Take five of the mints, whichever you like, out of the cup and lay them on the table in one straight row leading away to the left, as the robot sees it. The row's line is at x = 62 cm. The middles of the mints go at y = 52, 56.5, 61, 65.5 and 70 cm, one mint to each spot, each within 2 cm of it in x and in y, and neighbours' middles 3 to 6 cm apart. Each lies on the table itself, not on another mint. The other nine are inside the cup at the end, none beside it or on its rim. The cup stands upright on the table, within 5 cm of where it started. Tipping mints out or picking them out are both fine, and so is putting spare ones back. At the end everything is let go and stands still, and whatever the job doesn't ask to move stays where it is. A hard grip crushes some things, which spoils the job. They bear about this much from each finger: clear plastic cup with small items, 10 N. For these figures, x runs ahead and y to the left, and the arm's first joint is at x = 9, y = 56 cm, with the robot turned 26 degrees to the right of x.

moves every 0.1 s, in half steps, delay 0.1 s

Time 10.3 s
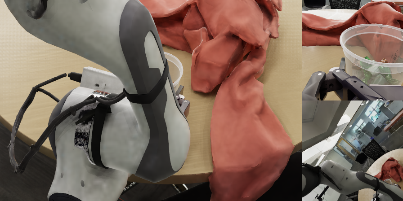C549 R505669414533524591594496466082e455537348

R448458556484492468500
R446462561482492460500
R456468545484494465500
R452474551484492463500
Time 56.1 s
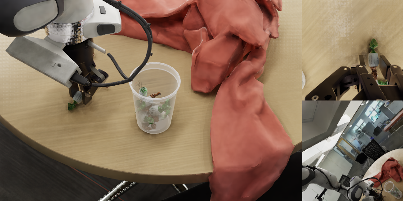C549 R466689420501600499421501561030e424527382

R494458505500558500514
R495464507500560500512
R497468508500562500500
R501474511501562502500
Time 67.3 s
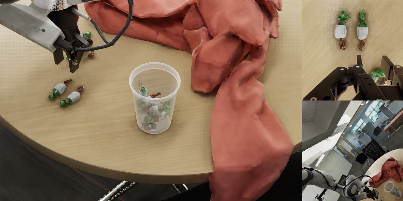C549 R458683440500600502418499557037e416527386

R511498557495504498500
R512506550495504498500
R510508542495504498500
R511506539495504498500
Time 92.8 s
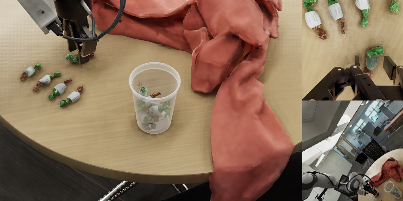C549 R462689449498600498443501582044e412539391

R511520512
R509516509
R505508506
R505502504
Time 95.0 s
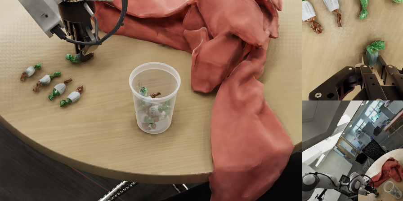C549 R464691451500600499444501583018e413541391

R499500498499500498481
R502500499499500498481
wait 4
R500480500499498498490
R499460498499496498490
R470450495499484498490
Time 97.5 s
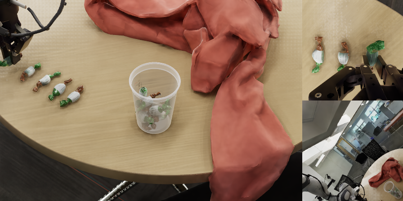C549 R427689444500600496414502552018e399527393

R511524521506494499490
R512520523506494499490
R512520523506494499490
R512520523506494499490
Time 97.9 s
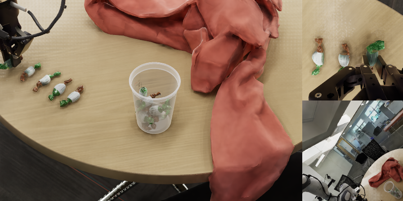C549 R428689444501600497414502551018e400529393

R509518518504496500514
R506514512503498501511
R504506507503498501511
R502500504500500500505
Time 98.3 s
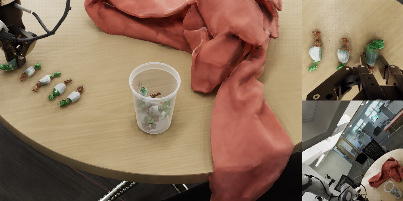C549 R429692446501600499413501549030e401531393

R501472502
R502448499
R527412491498504501514
R552380482498508501514
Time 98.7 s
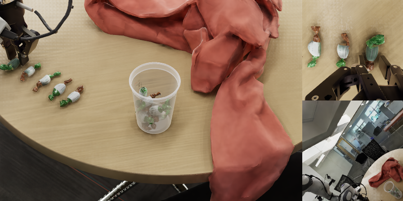C549 R430690449502600501413501549032e402529392

R580364468496512502511
R596360455495514503500
R601364446493514504500
R600372444494514505500
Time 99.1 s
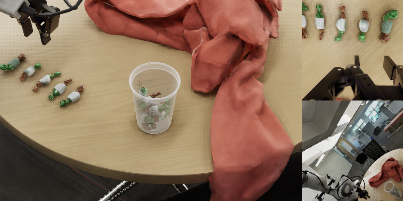C549 R449671448503600502417501555044e406519387

R559406452494510505500
R518440461493506504500
R487466466493502504500
R472482472493500504500
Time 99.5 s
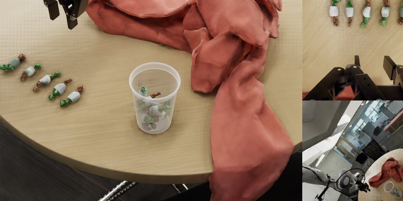C549 R457663446502600502419500558044e409513384

R473486473492500502500
R477484476494500501500
R483482480
R490480485
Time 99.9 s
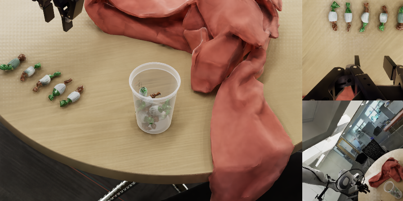C549 R454663444501600500418501557044e408512383

R497484490
R502492495
hold
R503504501
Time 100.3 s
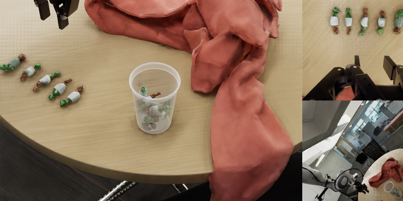C549 R454661443501600499418501558044e407509382

R501506502
R502506504
R502506504
R502506504
R502506504
R502506504
R502506504
R503506505
R503504505
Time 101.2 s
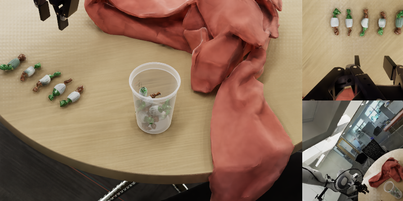C549 R454661442501600499419502558044e407509382

R503504505
R504502507
R504502507
R504500507
R503500505
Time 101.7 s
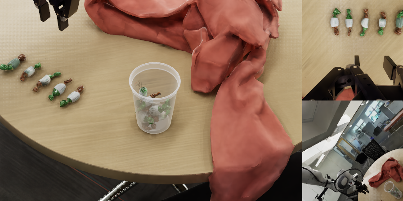C549 R454661443501600499419502558044e407510383

hold
hold
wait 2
R508518476
R518534452
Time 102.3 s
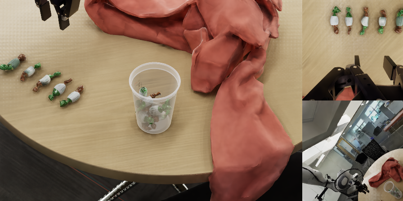C549 R454662443501600499419502558044e408511383

R521540444
R525546431
R523548427
R516540435503496505500
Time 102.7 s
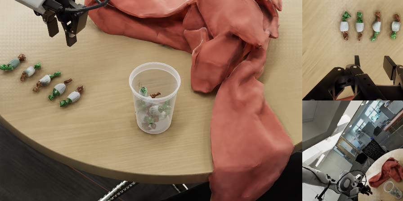C549 R459669435503600498420504560044e411514383

R515540434503496505500
R514538439503496505500
R511536443502496504500
R504524460502496504500
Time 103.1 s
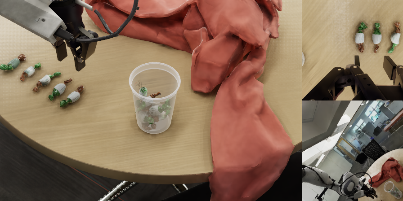C549 R463676425502600497420503560044e417517382

R499526471504496503500
R494524480504496503500
R494526483505496504500
R494524485505496504500
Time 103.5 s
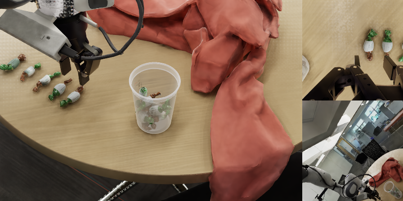C549 R464680422502600498420503559044e420520382

R496522488504496503500
R500518491
R499516494
R500516496
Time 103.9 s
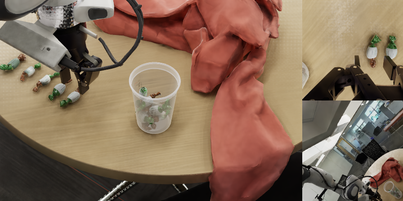C549 R464683420502600498420503559044e421522382

R501516497503496505500
R502512499503498505500
R503508501
R501502502
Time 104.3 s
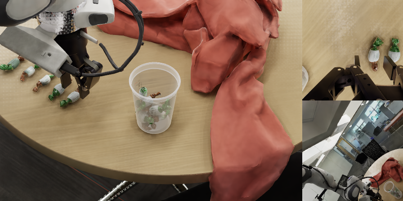C549 R464685419502600497420503559044e422523382

R496500502504496503500
R496498502504496503500
R496498502504496503500
hold
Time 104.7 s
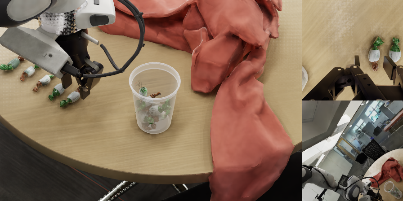C549 R464686420502600498419502559044e422524382

hold
hold
hold
hold
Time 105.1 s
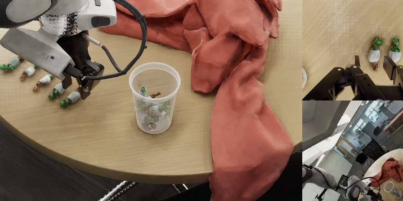C549 R464686420501600499419501558044e423524381

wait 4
R500508496
R501518493
R501528493
R501536493
R501534497
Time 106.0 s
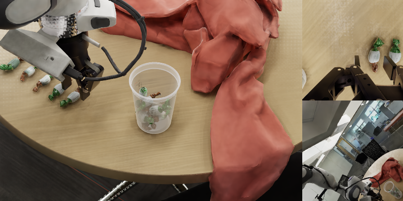C549 R464687419501600499419501558044e423525381

R503530501
R505526504
R508522503
R510518502
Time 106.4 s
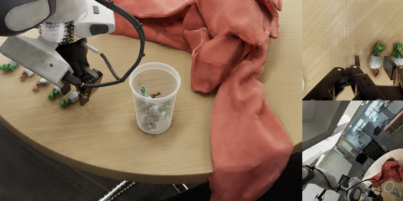C549 R463689418501600499419501558044e424527382

R514516497
R516514496
R518514495
R516514496
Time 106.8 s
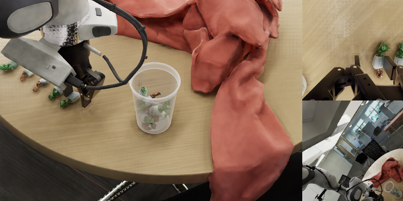C549 R465689417501600499419501558044e425527381

R513514498
R509514500
R504512503
R500510504
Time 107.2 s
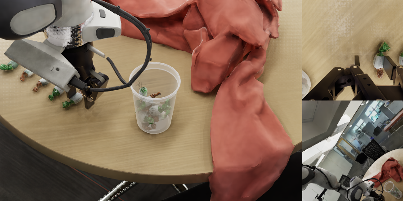C549 R466689417501600499419501558044e426527381

R500510504
R502510504
R504510503
R503508501
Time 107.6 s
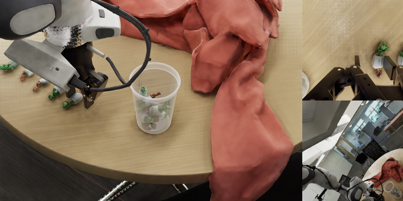C549 R466690417501600499419501558044e426528381

R503508501
R503506501
R503502501
hold
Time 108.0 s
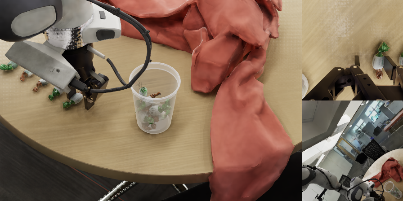C549 R466691418501600499419501558044e426528381

hold
hold
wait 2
R496496500
R491494505
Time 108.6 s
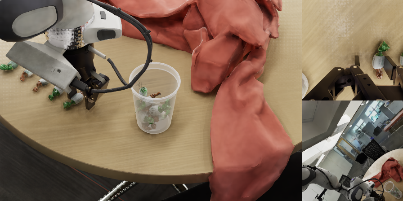C549 R466691418501600499419501558044e426529381

R491478505
R491462505
R488430513
R484404517
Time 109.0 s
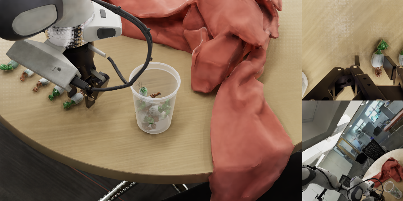C549 R467689419502600500418501558044e425526381

R472388532
R464382543495502503500
R459384555493504504500
R457390560493506504500
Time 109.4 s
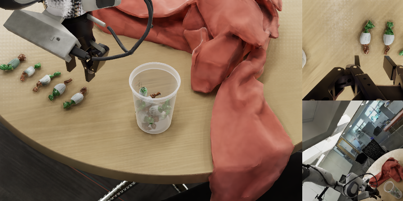C549 R465675429501600502417500556044e420518380

R465422536494506501500
R477452512494506501500
R486478491494506501500
R492490480492506502500
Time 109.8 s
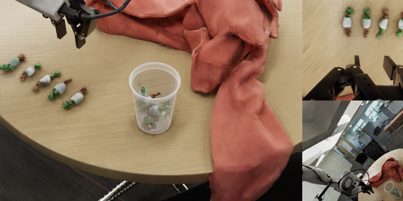C549 R462667436501600502417500556044e414513381

R492492480494506501500
R491492482494506501500
R489490488496504500500
R489490492
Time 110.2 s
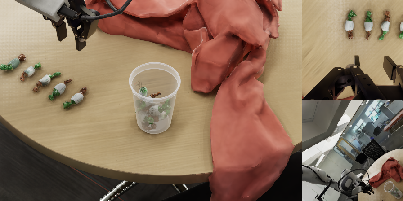C549 R462667434501600500418501558044e414512381

R491490496
R494492496
R499494498
hold
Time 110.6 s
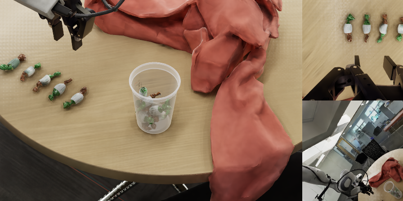C549 R461666433501600499419502558044e413511381

hold
hold
hold
hold
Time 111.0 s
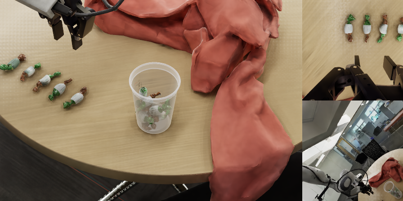C549 R461665433501600499419502558044e413511381

hold
hold
hold
hold
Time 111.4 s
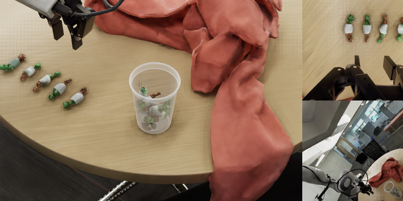C549 R461665433501600499419502558044e413511381

hold
hold
hold
hold
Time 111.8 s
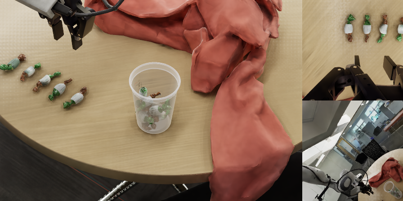C549 R461665433501600499419502558044e413511381

hold
hold
hold
hold
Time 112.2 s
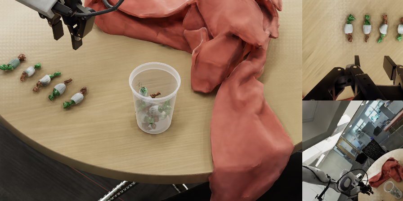C549 R461665433501600499419502558044e413511381

done
